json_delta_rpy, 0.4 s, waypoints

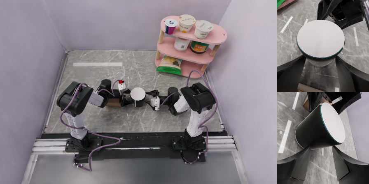R 288 -67 67, 18 97 -18, 69 0 72, 57. L 290 29 77, 12 -97 -20, -99 -14 7, 74. Camera -187 17 949, 51 -3 -86, -2 -100 3

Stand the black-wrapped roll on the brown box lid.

{"right": {"position": {"x": -0.9, "y": 9.2, "z": 10.8}, "rotation": {"roll": 1.4, "pitch": -2.4, "yaw": 2.7}, "grip": 0.64}, "left": {"position": {"x": -6.1, "y": 4.3, "z": 11.9}, "rotation": {"roll": -1.5, "pitch": -2.7, "yaw": -1.6}}}
